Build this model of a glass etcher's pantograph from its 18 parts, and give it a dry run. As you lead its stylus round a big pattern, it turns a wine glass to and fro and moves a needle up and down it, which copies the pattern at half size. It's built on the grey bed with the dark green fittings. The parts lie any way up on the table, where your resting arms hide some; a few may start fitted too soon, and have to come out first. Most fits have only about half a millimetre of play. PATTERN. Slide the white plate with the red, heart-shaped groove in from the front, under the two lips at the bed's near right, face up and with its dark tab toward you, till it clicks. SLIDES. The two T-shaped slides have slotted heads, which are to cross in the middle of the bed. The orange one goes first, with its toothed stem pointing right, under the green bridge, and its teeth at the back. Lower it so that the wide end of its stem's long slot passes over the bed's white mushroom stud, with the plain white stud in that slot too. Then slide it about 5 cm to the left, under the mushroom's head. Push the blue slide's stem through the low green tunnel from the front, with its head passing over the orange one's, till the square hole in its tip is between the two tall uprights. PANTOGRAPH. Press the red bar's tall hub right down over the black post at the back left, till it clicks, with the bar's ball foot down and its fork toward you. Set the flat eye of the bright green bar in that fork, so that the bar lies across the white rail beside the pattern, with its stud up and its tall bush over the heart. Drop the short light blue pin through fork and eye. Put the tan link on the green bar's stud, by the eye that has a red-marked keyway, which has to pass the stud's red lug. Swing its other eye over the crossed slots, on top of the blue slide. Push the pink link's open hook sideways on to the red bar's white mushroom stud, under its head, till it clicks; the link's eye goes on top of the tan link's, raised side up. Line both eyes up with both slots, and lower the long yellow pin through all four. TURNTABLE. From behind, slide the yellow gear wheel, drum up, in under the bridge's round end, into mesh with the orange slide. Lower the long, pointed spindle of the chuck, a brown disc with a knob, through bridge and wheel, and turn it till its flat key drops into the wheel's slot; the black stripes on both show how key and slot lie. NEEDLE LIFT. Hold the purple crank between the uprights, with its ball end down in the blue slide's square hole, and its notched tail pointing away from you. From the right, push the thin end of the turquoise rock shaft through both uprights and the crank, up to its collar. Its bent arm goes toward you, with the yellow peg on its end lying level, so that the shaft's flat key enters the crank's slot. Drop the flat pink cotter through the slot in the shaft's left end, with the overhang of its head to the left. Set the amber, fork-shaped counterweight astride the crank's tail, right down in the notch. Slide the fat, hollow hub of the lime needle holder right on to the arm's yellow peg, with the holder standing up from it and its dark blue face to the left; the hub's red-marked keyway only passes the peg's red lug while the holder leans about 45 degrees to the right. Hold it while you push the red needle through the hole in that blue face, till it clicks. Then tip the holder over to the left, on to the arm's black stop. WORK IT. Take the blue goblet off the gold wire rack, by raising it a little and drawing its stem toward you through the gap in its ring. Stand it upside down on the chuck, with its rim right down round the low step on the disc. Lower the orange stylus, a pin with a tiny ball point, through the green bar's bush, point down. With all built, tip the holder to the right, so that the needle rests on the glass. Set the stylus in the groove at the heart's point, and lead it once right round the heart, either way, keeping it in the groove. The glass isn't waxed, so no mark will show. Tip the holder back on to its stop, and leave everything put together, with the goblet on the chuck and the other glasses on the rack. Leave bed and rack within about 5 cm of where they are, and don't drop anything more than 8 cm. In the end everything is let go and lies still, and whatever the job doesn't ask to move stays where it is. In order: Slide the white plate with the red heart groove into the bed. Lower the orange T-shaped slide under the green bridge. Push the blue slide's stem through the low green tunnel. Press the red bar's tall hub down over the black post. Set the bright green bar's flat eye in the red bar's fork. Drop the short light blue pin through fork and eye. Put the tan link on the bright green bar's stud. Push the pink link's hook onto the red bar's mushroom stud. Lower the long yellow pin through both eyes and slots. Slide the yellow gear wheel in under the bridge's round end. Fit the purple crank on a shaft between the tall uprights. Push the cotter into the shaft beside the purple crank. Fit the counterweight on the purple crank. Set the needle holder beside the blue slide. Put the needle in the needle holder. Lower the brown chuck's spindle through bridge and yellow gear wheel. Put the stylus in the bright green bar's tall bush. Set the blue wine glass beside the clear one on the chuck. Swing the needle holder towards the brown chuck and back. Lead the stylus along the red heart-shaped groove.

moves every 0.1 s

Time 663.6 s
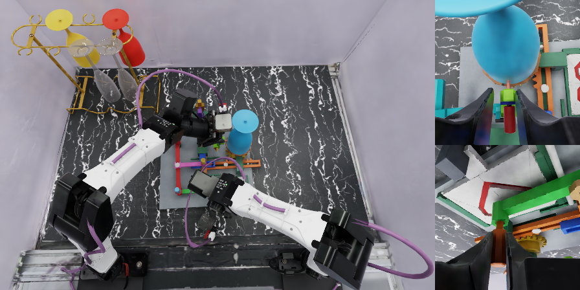C568 R511694287506599513413499548015 L506675326586551506502508400025

L476480495501496500500
L472476494501496499500
L472478491500496500500
L472485491498496500500
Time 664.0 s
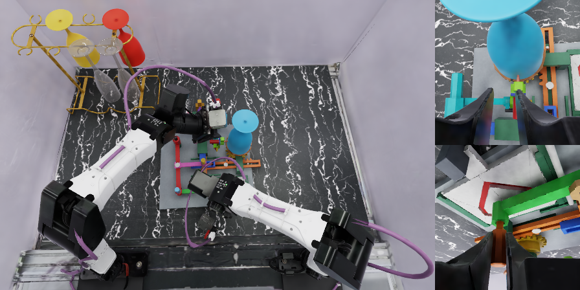C568 R511694287506599513413499548015 L502666328587548511505514401026

L477496489496497502500
L482505487494498502500
L485509486493499503500
L486510485493499503500
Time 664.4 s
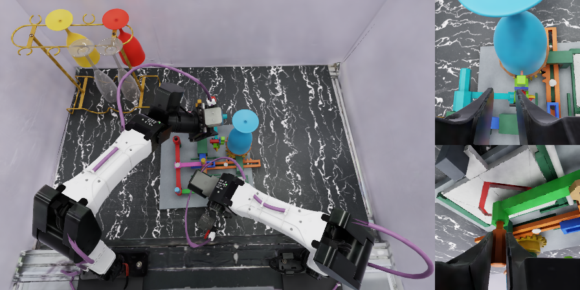C568 R511694287506599513413499548015 L501665328587547513506516401026

L487508486493499503500
L487508486493499503500
L488506488494499502500
L491503492496500501500
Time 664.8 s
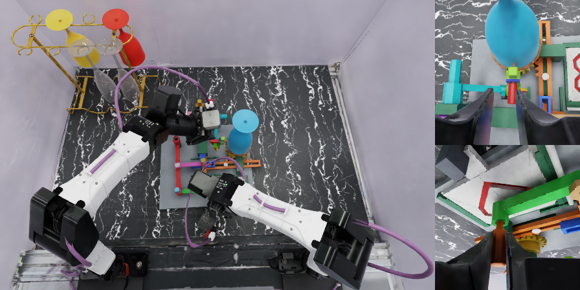C568 R511694287506599513413499548015 L498667325586550512507511401026

L495501496
L500500498
L502500498
L502500499
